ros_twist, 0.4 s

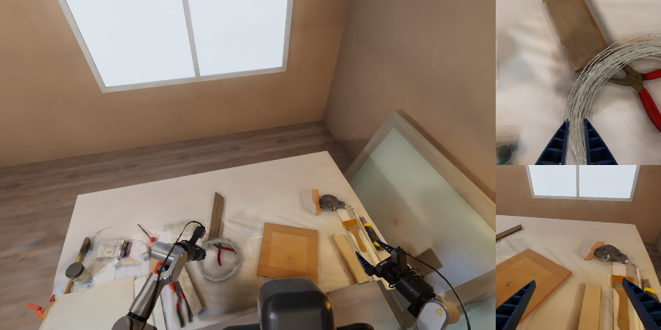R 343 -418 215, 90 36 -26, 37 -93 1, 101. L 489 268 19, 48 -27 -84, -49 -87 -1, 16. Camera -73 72 1172, 69 -4 -72, -8 -100 -2

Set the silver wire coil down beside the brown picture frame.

right_twist: {linear: {x: 0.000, y: 0.000, z: 0.000}, angular: {x: 0.00, y: 0.00, z: 0.00}}
right_gripper: {position: 0.101}
left_twist: {linear: {x: 0.000, y: 0.000, z: 0.063}, angular: {x: 0.02, y: 0.02, z: 0.00}}
left_gripper: {position: 0.000}
